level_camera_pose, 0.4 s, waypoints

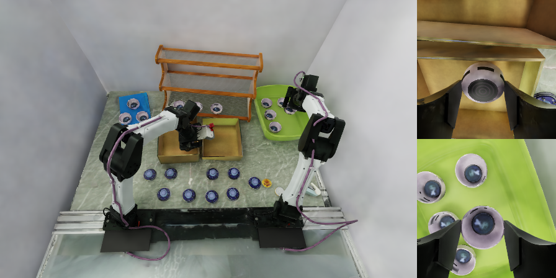R 459 753 678, 19 72 66, 96 2 -29, 64. L -78 792 466, 30 95 10, 7 8 -99, 64. Camera 854, 2 85 53, 100 -2 0
R615688420519572566596502471064 L480698366530595510507508401064

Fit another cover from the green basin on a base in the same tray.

R586671404499580560594522473050 L484705367532595506509503400050
